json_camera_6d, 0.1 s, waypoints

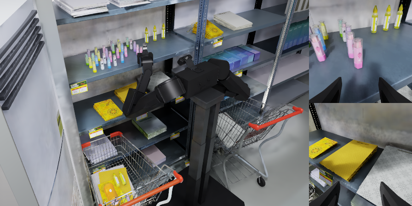R 168 -167 2011, -90 -7 44, 41 -52 75, 55. L -73 -322 1828, -15 -43 89, 99 -8 13, 49. Camera 1214, 0 -83 -56
{"right": {"position": [0.168, -0.167, 2.011], "rotation": [-0.176, -0.854, -0.489, 0.408, -0.516, 0.754], "gripper": 0.055}, "left": {"position": [-0.073, -0.322, 1.828], "rotation": [-0.017, -0.897, -0.441, 0.988, -0.083, 0.130], "gripper": 0.049}}

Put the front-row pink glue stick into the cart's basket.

{"right": {"position": [0.168, -0.166, 2.011], "rotation": [-0.178, -0.853, -0.490, 0.398, -0.518, 0.757], "gripper": 0.055}, "left": {"position": [-0.082, -0.335, 1.852], "rotation": [-0.016, -0.898, -0.440, 0.987, -0.084, 0.134], "gripper": 0.050}}
